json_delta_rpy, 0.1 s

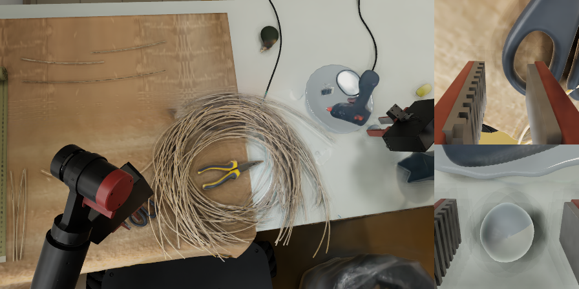R 494 -498 32, 30 20 -93, 57 -82 0, 43. L 342 136 32, -23 -17 -96, 59 -80 0, 17. Camera 292 71 792, 25 -18 -95, -14 -98 15

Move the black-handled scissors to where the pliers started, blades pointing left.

{"right": {"position": {"x": 0.1, "y": -0.1, "z": -1.1}, "grip": 0.61}, "left": {"position": {"x": -0.5, "y": -0.3, "z": -0.3}}}
